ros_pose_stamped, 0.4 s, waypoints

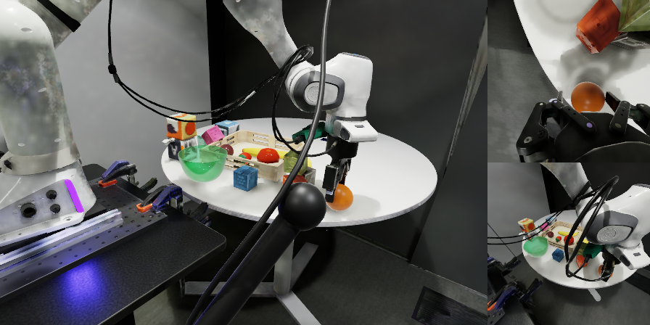R 523 -376 42, -3 1 -100, 99 17 -3, 84. Camera -168 -680 437, 69 62 -39, 67 -74 0
pose: {position: {x: 0.5227, y: -0.3763, z: 0.0417}, orientation: {x: -0.645, y: -0.764, z: 0.007, w: 0.013}}
gripper: {position: 0.0842}

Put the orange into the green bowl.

pose: {position: {x: 0.5319, y: -0.3849, z: 0.0322}, orientation: {x: -0.642, y: -0.767, z: 0.000, w: 0.002}}
gripper: {position: 0.0839}
